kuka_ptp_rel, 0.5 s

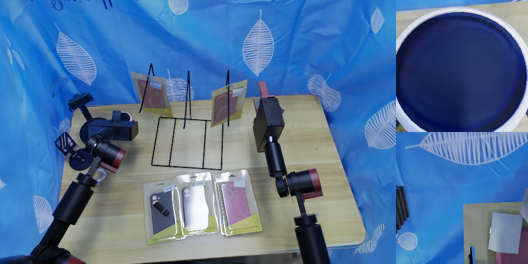R joints 116 -95 -102 -80 -21 19 112, 622 -178 294, 99 11 -3, -3 1 -100, 70. L joints -106 -102 111 -79 23 58 -26, 627 272 102, 70 -1 -72, -1 -100 0, 62. Camera 62 -16 1005, 51 2 -86, 4 -100 0

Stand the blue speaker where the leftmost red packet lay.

R: GRIP(69.2)
L: PTP_REL {A1 21.75, A2 -0.06, A3 6.70, A4 -21.77, A5 4.19, A6 1.05, A7 9.06}
L: GRIP(51.2)
